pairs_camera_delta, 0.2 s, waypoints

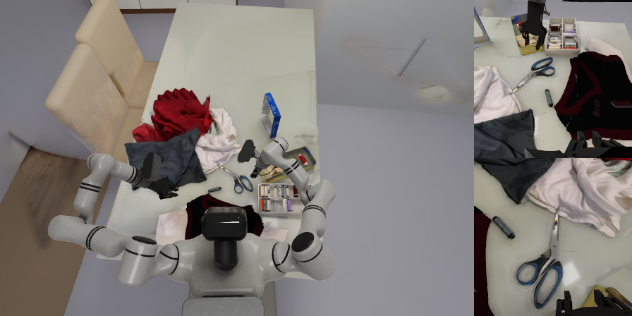R 82 57 1269, -16 27 95, 44 -84 32, 39. L -249 137 1130, 58 38 72, 1 88 -47, 16. Camera 1221, 0 -47 -88

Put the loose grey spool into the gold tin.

R: position x=-33 y=+11 z=-5 rotation rx=+1.0 ry=-2.4 rz=-5.6 grip=+1 | L: position x=+0 y=+0 z=+0 grip=+1
